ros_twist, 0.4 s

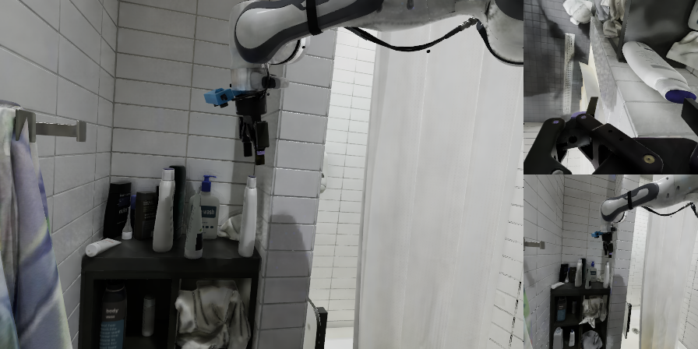R 612 162 267, 12 -23 -97, 97 -17 16, 84. Camera -13 529 289, 84 -53 -7, -52 -85 9

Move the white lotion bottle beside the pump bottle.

twist: {linear: {x: 0.060, y: -0.040, z: 0.003}, angular: {x: -0.16, y: -0.11, z: -0.20}}
gripper: {position: 0.084}
